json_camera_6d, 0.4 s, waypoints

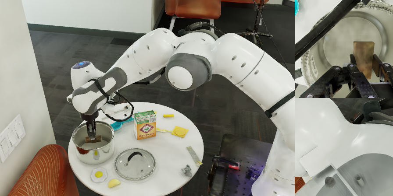R -227 168 1274, 4 84 55, 15 54 -83, 32. Camera 973, 0 -81 -59
{"arm": {"position": [-0.227, 0.168, 1.274], "rotation": [0.988, -0.115, 0.107, 0.153, 0.535, -0.831], "gripper": 0.032}}

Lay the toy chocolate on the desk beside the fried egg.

{"arm": {"position": [-0.170, 0.151, 1.161], "rotation": [0.894, -0.290, 0.341, 0.445, 0.497, -0.745], "gripper": 0.000}}
